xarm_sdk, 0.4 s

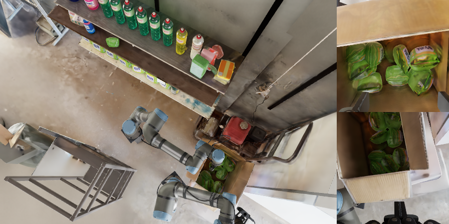R 168 -639 522, 14 20 -97, 19 -97 -17, 1. L 346 -372 369, 5 -15 -99, 97 25 1, 87. Camera 22 -206 2099, 17 20 -96, 78 -63 0
right.set_servo_cartesian([168.5, -638.8, 521.6, -170.2, -10.0, 9.6])
right.set_gripper_position(8)
left.set_servo_cartesian([346.4, -371.5, 369.1, 179.6, 8.9, 104.6])
left.set_gripper_position(846)

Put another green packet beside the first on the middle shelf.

right.set_gripper_position(1)
left.set_servo_cartesian([364.1, -446.8, 242.4, 179.7, 6.2, 105.4])
left.set_gripper_position(850)
